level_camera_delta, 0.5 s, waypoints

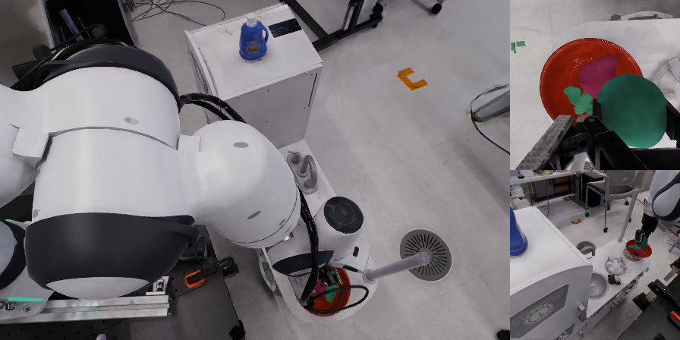R 151 872 129, 1 99 -11, -38 10 92, 56. Camera 1046, 0 91 42, 100 0 0

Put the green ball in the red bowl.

R552521468501484499460
